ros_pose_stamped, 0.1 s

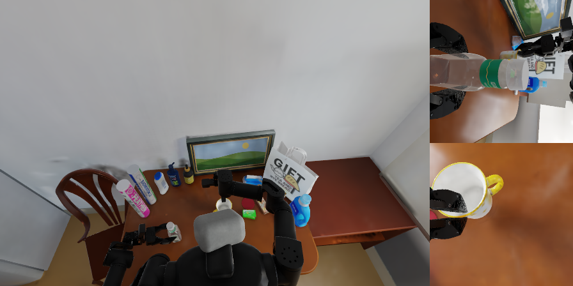R 453 -56 114, -13 1 -99, 99 0 -13, 6. L 275 247 127, 18 -92 -35, -98 -20 1, 50. Camera -98 2 1296, 67 -3 -74, -7 -100 -3
right_pose: {position: {x: 0.4527, y: -0.0564, z: 0.1139}, orientation: {x: -0.705, y: -0.706, z: 0.042, w: 0.050}}
right_gripper: {position: 0.0063}
left_pose: {position: {x: 0.2750, y: 0.2466, z: 0.1271}, orientation: {x: 0.637, y: -0.518, z: 0.441, w: 0.363}}
left_gripper: {position: 0.0505}

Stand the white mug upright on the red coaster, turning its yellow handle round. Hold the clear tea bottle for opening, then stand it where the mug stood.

right_pose: {position: {x: 0.4585, y: -0.0685, z: 0.1337}, orientation: {x: -0.554, y: -0.830, z: 0.054, w: 0.035}}
right_gripper: {position: 0.0000}
left_pose: {position: {x: 0.2978, y: 0.1938, z: 0.1440}, orientation: {x: 0.644, y: -0.507, z: 0.450, w: 0.355}}
left_gripper: {position: 0.0106}
